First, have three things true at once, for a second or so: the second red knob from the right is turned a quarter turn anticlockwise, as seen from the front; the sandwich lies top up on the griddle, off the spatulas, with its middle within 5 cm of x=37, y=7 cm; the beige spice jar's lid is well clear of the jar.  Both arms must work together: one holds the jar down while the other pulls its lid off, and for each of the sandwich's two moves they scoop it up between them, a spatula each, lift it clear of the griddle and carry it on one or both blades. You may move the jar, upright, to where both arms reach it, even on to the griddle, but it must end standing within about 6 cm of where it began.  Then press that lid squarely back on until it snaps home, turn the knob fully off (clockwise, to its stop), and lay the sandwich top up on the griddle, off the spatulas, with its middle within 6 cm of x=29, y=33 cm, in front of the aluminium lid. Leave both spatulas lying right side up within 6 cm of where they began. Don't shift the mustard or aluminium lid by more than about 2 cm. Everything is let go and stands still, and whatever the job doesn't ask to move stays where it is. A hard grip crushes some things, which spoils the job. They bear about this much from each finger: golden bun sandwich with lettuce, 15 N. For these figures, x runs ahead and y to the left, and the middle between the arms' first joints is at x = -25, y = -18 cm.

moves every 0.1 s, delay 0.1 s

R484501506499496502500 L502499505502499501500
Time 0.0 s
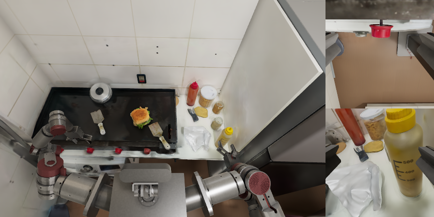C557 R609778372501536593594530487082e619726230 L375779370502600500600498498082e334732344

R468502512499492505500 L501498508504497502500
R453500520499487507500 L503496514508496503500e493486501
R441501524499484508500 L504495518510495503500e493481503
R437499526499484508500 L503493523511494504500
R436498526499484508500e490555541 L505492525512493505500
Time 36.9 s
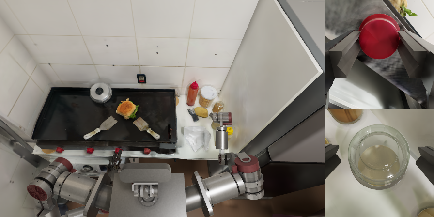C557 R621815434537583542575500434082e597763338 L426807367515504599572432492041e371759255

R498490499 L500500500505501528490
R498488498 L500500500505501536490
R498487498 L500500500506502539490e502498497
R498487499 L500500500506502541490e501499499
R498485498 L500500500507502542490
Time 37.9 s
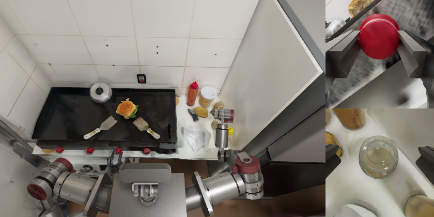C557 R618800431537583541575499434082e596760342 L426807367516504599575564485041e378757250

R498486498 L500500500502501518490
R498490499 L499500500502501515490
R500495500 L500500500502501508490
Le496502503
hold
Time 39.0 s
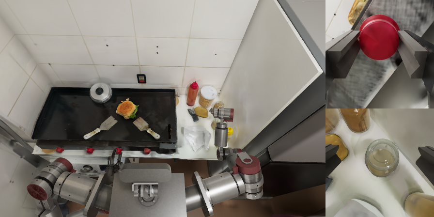C557 R614794431537582543577499436082e593759343 L426806367516504599555582487049e375757251

R449494504503488499500 L498500489
R444494502503487499500 L497496477499502499500e479492495
R443493502503486499500 L496492467498505499500e469485491
R443492500503485499500 L500480475495518498500
R444492497503485499500 L505467486493529497500
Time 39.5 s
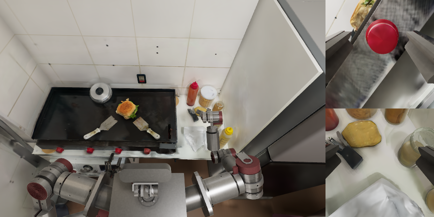C557 R587790432528579554589500455082e585760340 L426802358524505597556581482060e365752250

R444492493503485500500 L507466494494532501500
R445491490503484501500 L511468502495532504500
R445492486503483501500 L515472515498529509500
R446492484504483502500 L518477524502527514500
R446492482504482502500 L513482531500520512500
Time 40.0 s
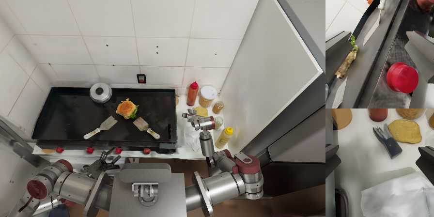C557 R558785428509575565599502484082e578762335 L432786360570517569530581450060e330737262

R447492481503482502500 L506484536499514511500
R447491481503482502500 L494487534493504504500
R447491482504482502500 L482490532487496499500
R448492481504483502500 L471494528481488496500e512514494
R449492481503483502500 L462496527479482494500
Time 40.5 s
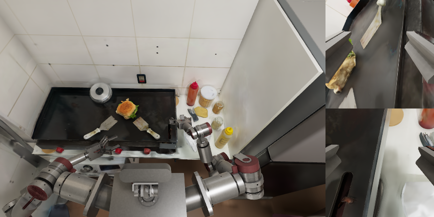C557 R529780419484570569598505518082e576765329 L429780377575533557518572434060e327743274

R448493480504482501495 L459497526479481493500
R448494479504482501495 L460498525477480492500
R448497477504482501488e501501501 L460497525477480492495
R447498477505482501491e502501502 L460496526478481493495
R449499477505483500484 L460495527479482493495
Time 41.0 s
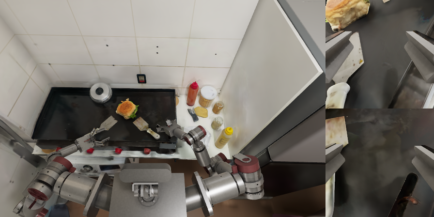C557 R500777407459564564586504551073e574766326 L407780390559551563555532423058e331750277

R451499477505484500489 L460495527479482493500
R462500482504487500488 L467496522482485495500
R473500487502491500494e502498508 L474495518487488497500
R486499494501495500500e502498508 L486496510494494498500
R497498500 L497497504
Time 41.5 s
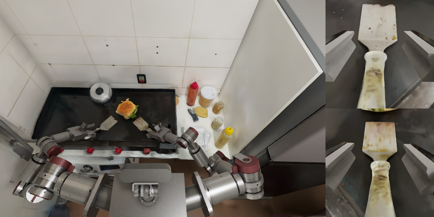C557 R480777397445560557572500570055e574766327 L390779401548566558577501436055e324747296

hold
hold
hold
R500510502 L500508499501501499500
R499520504 L500516499503502497500
R499527506 L501522498503501496500
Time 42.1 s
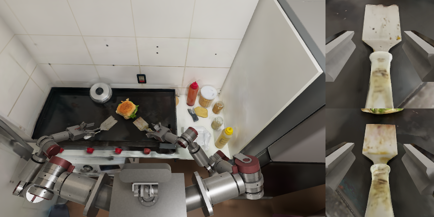C557 R480779399444560558571499570055e575766327 L390781402549564559576502435055e325747295

R498529507500501500500 L501525498503501495500
R499524504 L500520498501500496500
R500518502 L500515498
R500514501e507501502 L501511499
R500512500e507501502 L500510499
